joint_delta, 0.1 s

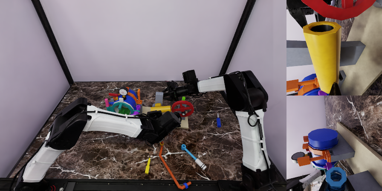R joints 21 127 88 -5 -65 48, 445 -105 109, 3 96 -29, -2 -29 -96, 22. L joints -72 134 99 -14 -61 34, 310 -67 101, 93 -2 -37, -37 -20 -91, 0. Camera -173 -25 634, 76 3 -65, 2 -100 -2

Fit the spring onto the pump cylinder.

R504487473527508509478 L506497496521502500500
